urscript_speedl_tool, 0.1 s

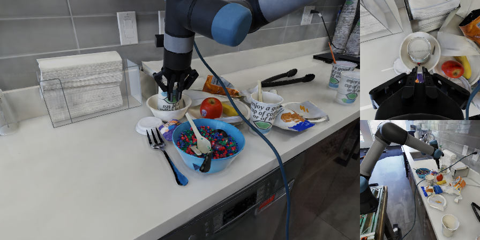R -17 259 604, -8 97 24, 95 1 30, 15. Camera 361, 0 50 87, 100 0 0

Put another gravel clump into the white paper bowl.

speedl(in_tool([0.002, -0.003, -0.033, 0.00, 0.00, 0.00]), a=5)
rq_move(210)
